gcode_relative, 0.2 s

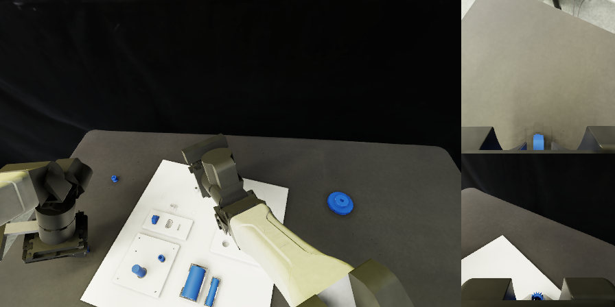R 530 92 45, 74 52 -43, 57 -82 0, 13. L 327 346 25, -22 41 -89, 89 46 0, 31. Camera 198 -25 569, 62 9 -78, 10 -99 -3

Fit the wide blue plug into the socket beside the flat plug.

T1 G91 G1 X1.4 Y0.5 Z-0.4 A0.2 B-0.5 C0.1 S0.0
T2 G91 G1 X0.0 Y0.0 Z0.0 A0.0 B0.0 C0.0 S31.5
